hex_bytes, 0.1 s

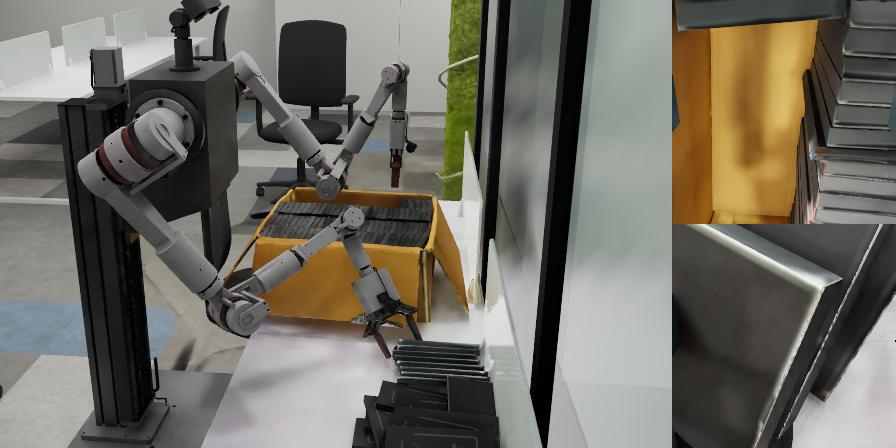R 157 883 1580, 44 81 -39, -85 24 -47, 78. L 168 648 2116, -2 100 2, -10 2 -99, 77. Camera 919, 0 34 94, 100 0 0

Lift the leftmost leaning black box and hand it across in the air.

8107FB8088008007F000F800800800800800800052
